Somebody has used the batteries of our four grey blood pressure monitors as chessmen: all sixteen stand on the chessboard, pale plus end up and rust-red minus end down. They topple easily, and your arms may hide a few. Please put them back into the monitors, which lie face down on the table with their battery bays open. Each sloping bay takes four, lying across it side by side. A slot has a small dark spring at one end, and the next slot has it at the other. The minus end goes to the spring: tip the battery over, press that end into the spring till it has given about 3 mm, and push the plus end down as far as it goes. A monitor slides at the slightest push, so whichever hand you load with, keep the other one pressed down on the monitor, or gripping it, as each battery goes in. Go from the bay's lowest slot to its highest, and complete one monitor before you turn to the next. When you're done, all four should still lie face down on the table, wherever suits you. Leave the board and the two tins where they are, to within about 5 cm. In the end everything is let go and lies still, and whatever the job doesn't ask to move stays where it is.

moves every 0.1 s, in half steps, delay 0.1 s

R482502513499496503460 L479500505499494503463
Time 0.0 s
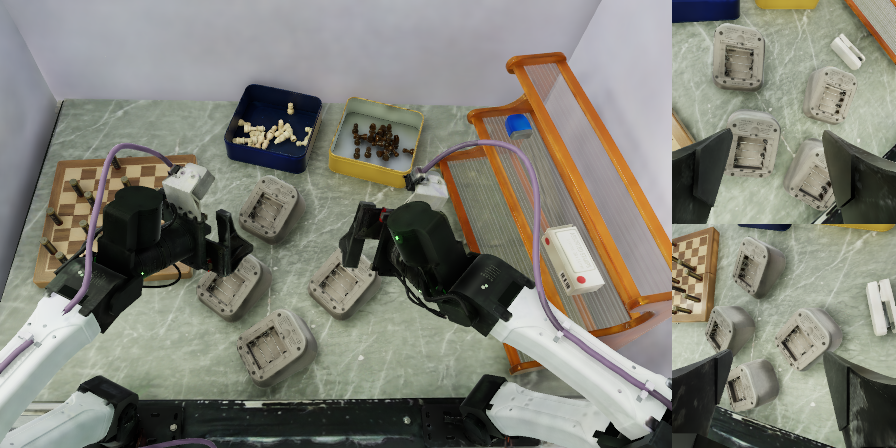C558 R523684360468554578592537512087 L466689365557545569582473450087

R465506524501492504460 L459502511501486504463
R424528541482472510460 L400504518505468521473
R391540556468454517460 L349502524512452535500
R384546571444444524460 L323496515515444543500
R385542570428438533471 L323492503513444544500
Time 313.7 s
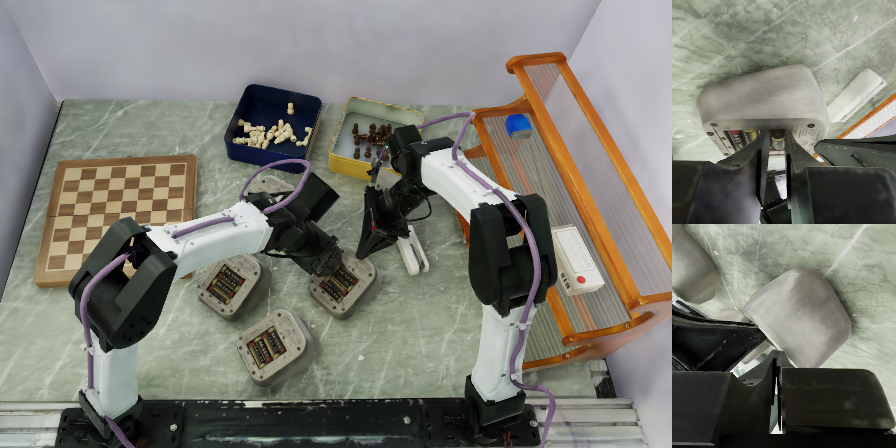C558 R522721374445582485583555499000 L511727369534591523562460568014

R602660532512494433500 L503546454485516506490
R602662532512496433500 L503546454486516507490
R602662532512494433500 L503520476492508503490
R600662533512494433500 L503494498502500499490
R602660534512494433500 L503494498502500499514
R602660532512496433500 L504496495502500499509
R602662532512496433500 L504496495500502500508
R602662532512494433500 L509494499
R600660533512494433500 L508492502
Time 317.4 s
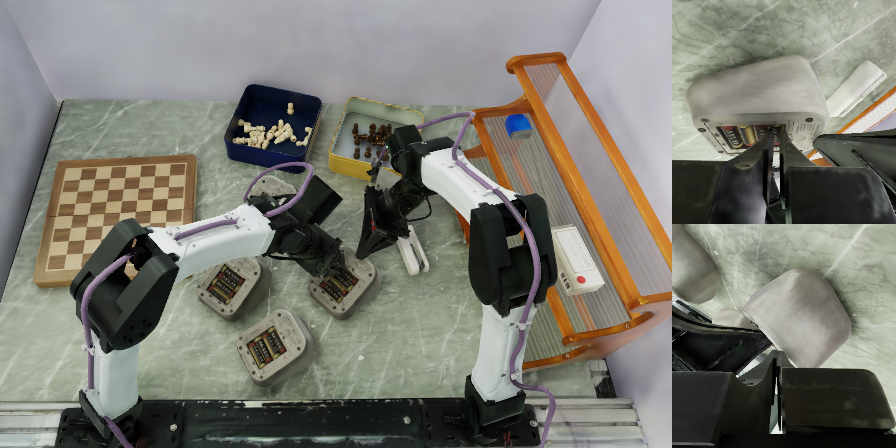C558 R522721374445582485583555499000 L513726368536591522562459567006

R503510501499500498500 L444388461500502500540
R503500501 L438392460500500500540
R504490502 L436412459501500502540
R509458506499498496500 L441444468498500504539
R512426506 L447472473495500506524
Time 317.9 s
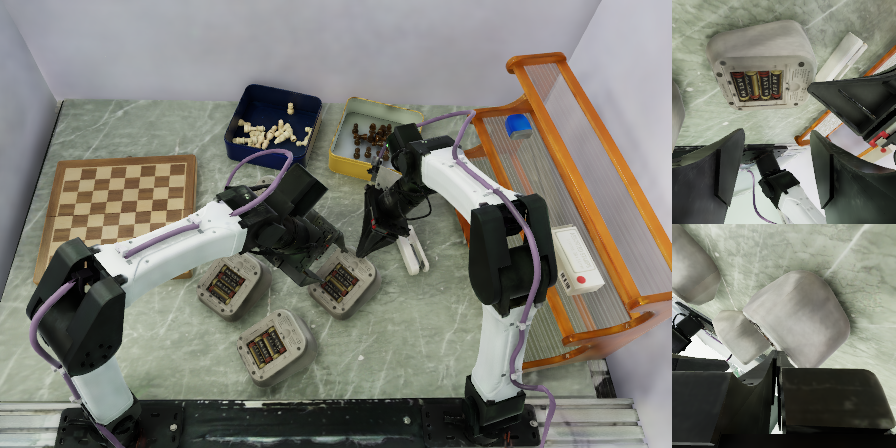C558 R523719375446583487584555499000 L507708363539589525560455566083

R521412505498498497540 L458492478493502507500
R530416501493498497540 L468500481493502507500
R532442493491500497540 L474498484495502506500
R528462488488502496540 L478496486
R517492483487502495540 L478494486
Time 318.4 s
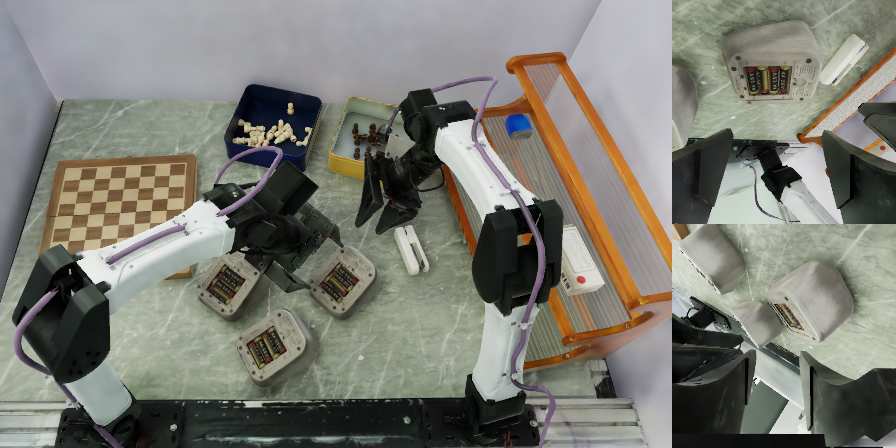C558 R526703380445583490583555502048 L504708361537590524560457567086

R509504484488500496532 L479494488
R504508488491500497510 L482492488
R503510493493500497500 L487494492
R502510496 L494496495
R501510497
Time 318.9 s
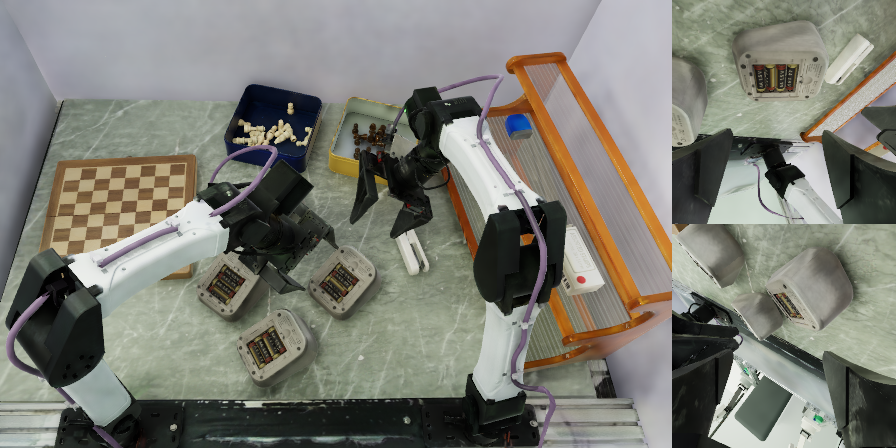C558 R527702378446583488584554499086 L502707360536591523561459567086

R502510499
R502510499
R500510500
R500508500
R500508500
R500508500
R500506500
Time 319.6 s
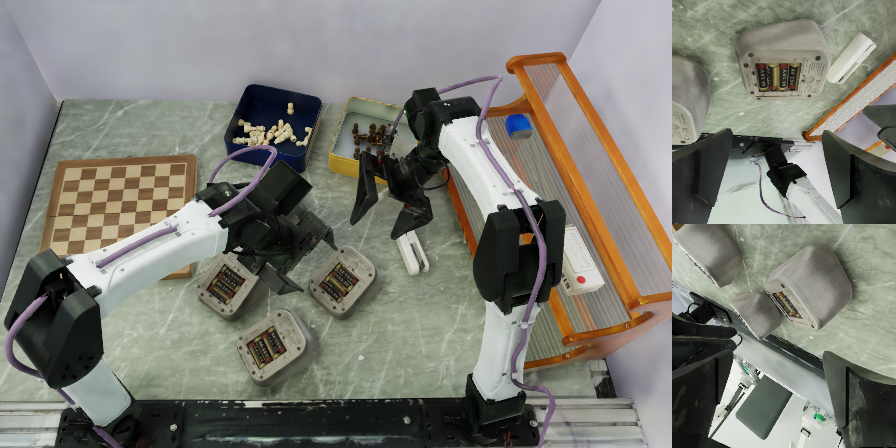C558 R527703378447583486584554499086 L501707360536591522562459567086

hold
hold
hold
hold
hold
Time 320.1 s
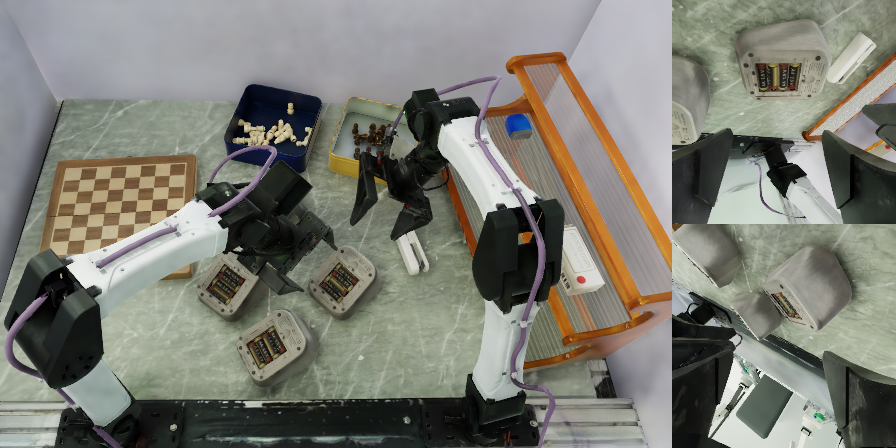C558 R527703378447583486584554499086 L501707360536591522562459567086

hold
hold
hold
hold
hold
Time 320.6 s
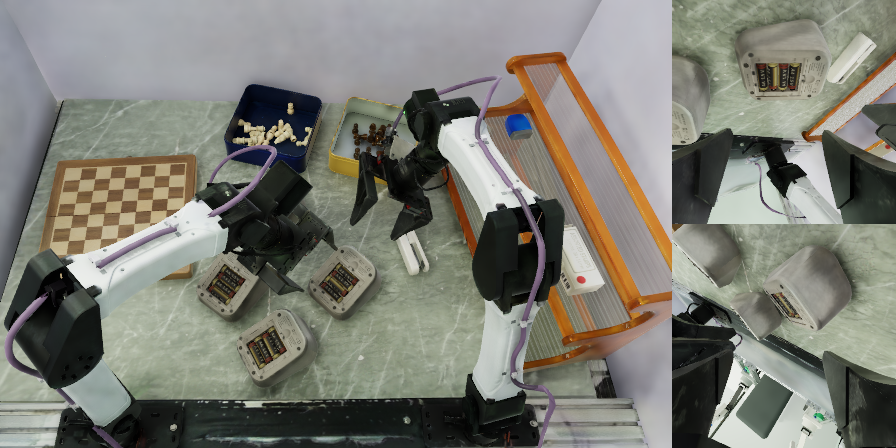C558 R527703378447583486584554499086 L501707360536591522562459567086

hold
hold
hold
hold
